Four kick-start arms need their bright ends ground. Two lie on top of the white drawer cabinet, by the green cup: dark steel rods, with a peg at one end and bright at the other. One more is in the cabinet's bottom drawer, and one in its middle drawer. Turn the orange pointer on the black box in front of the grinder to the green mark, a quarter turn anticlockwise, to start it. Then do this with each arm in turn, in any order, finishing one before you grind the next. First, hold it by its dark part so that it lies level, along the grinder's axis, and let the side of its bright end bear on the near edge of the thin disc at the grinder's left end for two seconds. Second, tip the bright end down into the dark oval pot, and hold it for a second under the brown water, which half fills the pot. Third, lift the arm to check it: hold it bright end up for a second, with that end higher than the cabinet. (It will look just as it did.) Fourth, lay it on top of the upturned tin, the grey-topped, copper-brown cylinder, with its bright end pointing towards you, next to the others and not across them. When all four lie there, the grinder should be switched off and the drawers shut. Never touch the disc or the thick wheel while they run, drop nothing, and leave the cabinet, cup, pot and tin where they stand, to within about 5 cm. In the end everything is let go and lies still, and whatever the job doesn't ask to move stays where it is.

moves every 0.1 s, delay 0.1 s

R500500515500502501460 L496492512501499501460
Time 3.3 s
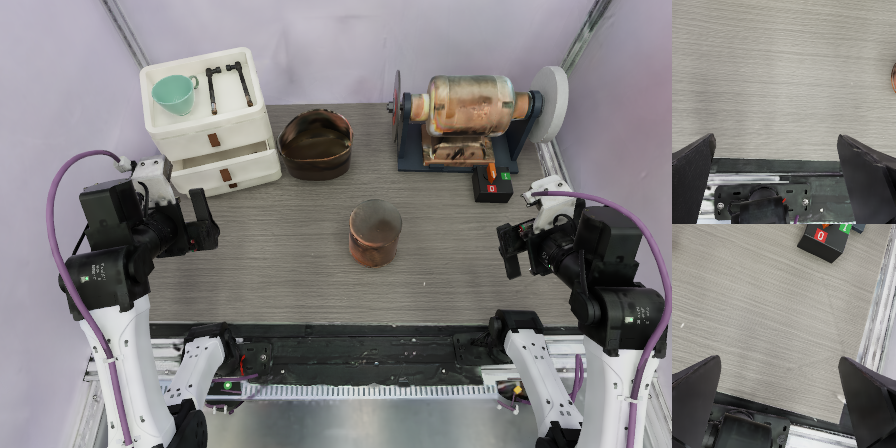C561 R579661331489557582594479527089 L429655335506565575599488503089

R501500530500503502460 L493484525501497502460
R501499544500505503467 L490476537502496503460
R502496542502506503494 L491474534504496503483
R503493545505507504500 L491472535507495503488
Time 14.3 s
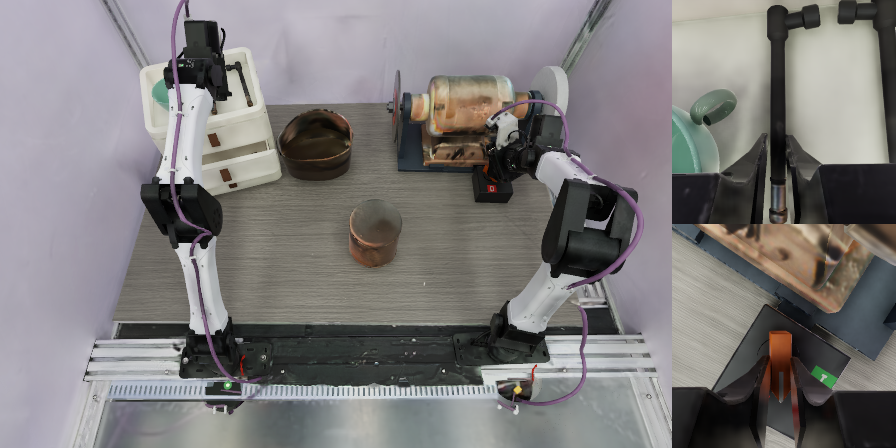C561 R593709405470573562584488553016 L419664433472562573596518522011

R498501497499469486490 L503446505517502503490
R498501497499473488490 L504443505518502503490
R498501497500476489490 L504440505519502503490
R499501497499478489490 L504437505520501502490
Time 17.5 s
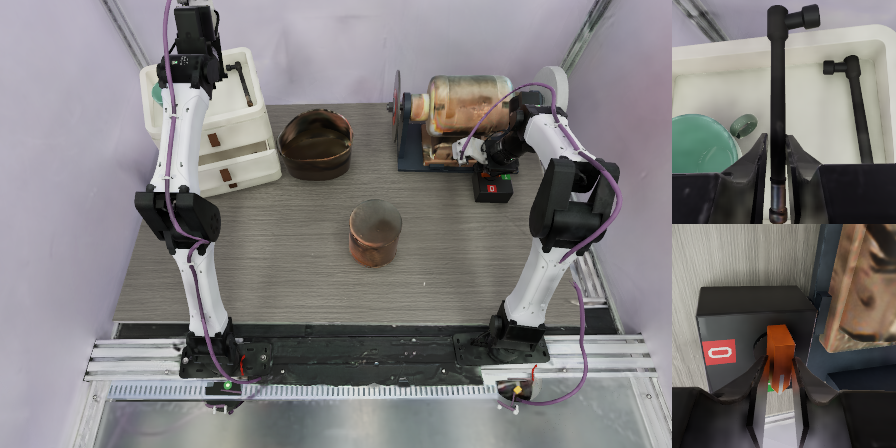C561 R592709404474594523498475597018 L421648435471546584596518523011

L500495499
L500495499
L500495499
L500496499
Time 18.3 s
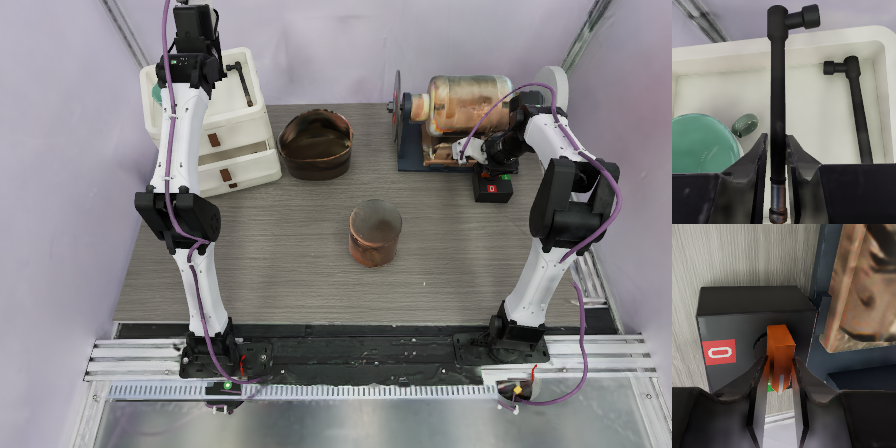C561 R592709404474594523498475597018 L421647434471545584596517523011

hold
hold
hold
hold
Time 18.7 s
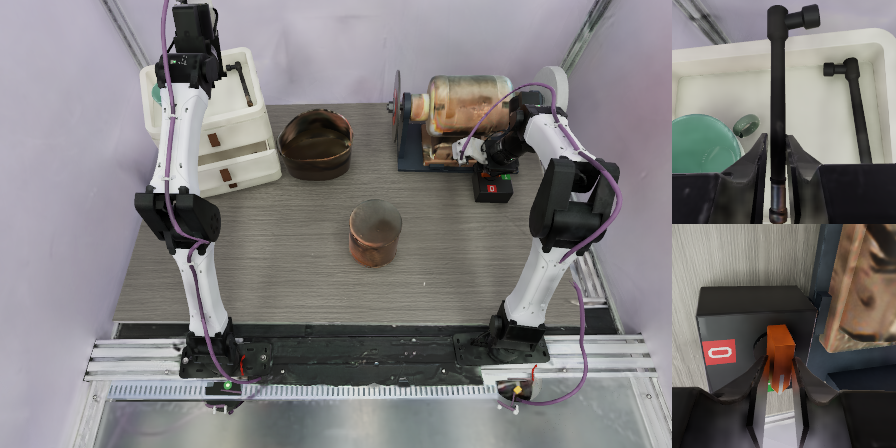C561 R592709404474594523498475597018 L421646434471545585596517523011

hold
hold
hold
hold
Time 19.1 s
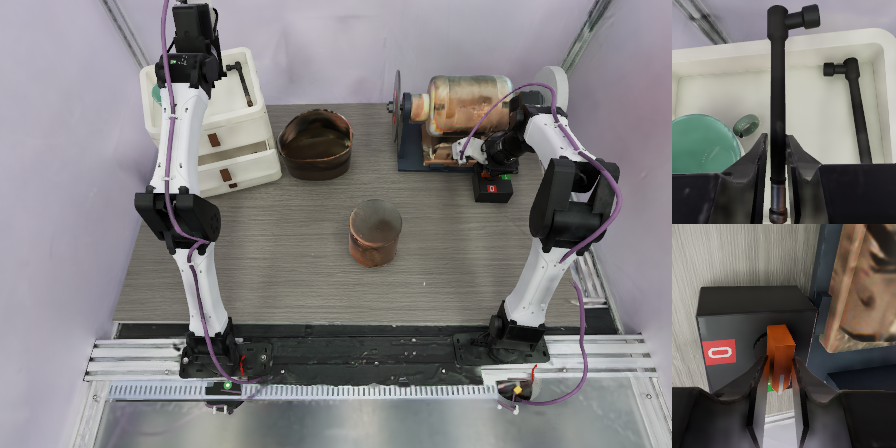C561 R592709404474594523498475597018 L421646434471545585596517523011

hold
hold
hold
hold
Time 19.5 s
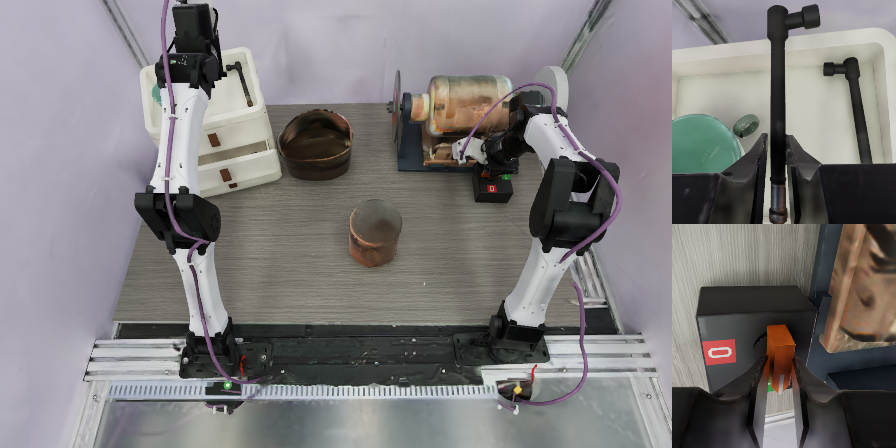C561 R592709404474594523498475597018 L421646434471545585596517523011

hold
hold
hold
hold
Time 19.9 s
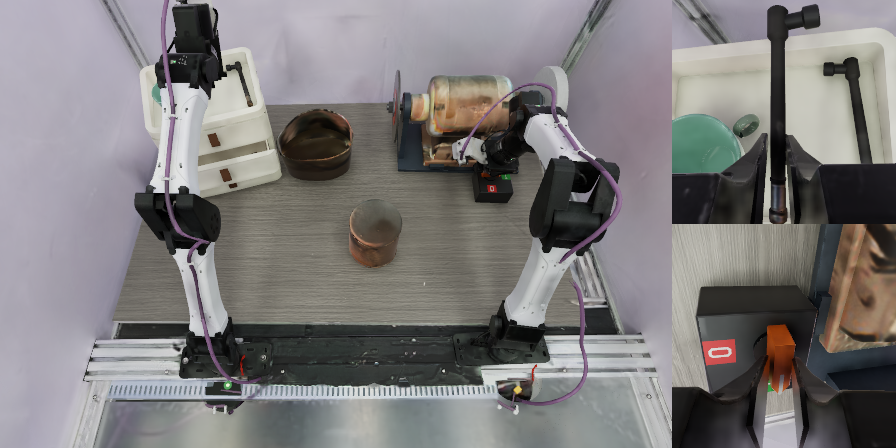C561 R592709404474594523498475597018 L421646434471545585596517523011

hold
hold
hold
hold
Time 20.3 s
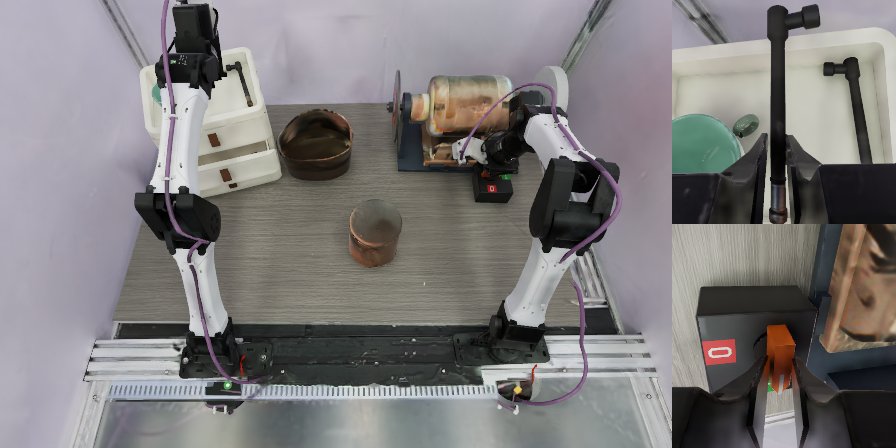C561 R592709404474594523498475597018 L421647434471545585596517523011

hold
hold
hold
hold
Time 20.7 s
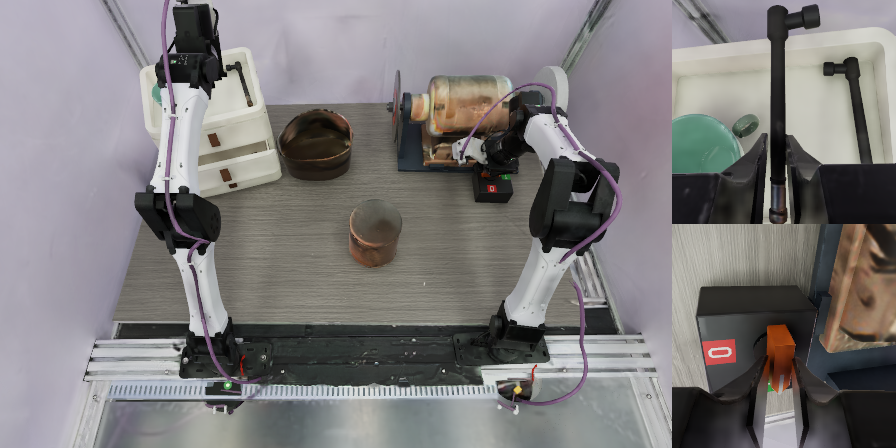C561 R592709404474594523498475597018 L421647434471545584596517523011

hold
hold
hold
hold
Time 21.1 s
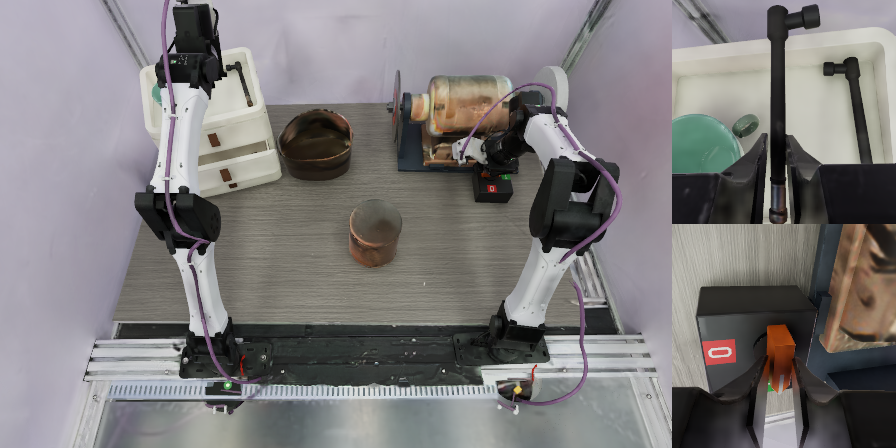C561 R592709404474594523498475597018 L421647434471545584596517523011

hold
hold
hold
hold
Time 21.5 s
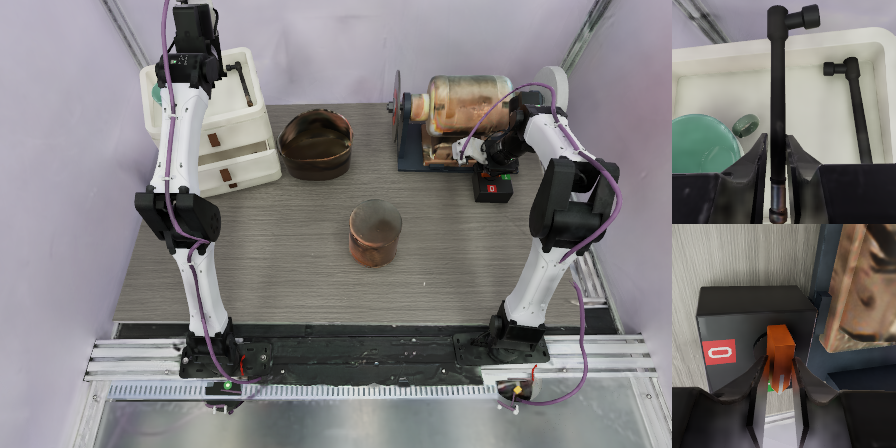C561 R592709404475594523498475597018 L421647434471545584596517523011

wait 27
L503494486
R500499500 L506488473
R500498500500500500490 L509483460
L508473464
R500498500500500500517 L510460460507499500490
R500498500500500500517 L509459458507497500490
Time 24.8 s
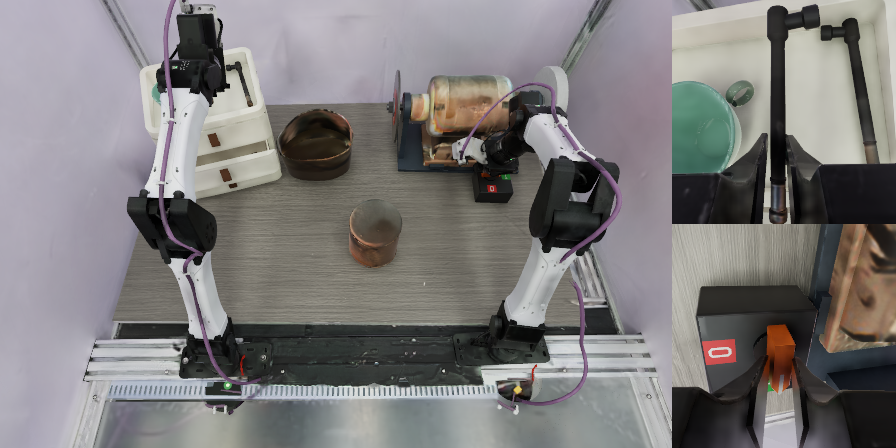C561 R592709404475594523498475597018 L424646426473549583596519520011

R500498500500500500516 L508468452505497500490
R499498506503501502500 L512473451504498503490
R499498508504502502500 L515479450503499505490
R499498508504502502500 L513482459503499505490
